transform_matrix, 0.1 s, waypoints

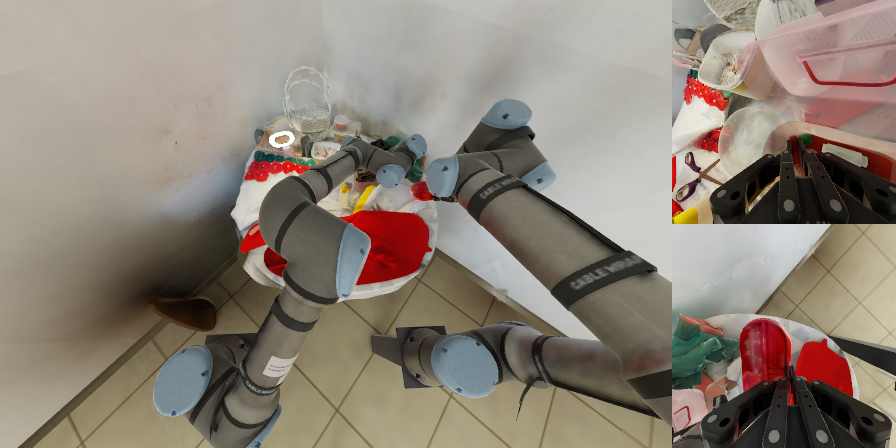R 464 -377 191, 4 -1 -100, -100 -2 -4, 5. L 667 -150 38, 26 45 -85, 29 -88 -38, 14. Camera 78 -5 762, 46 -4 -89, -3 -100 3
right matrix: 0.023 -0.999 0.038 0.464 -1.000 -0.023 -0.011 -0.377 0.012 -0.037 -0.999 0.191; gripper: 0.005
left matrix: 0.922 0.286 0.262 0.667 0.145 -0.881 0.451 -0.150 0.360 -0.378 -0.853 0.038; gripper: 0.014

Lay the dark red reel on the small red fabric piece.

right matrix: 0.023 -0.999 0.038 0.465 -1.000 -0.023 -0.011 -0.376 0.012 -0.038 -0.999 0.191; gripper: 0.000
left matrix: 0.920 0.287 0.265 0.667 0.145 -0.881 0.450 -0.151 0.363 -0.376 -0.853 0.041; gripper: 0.000
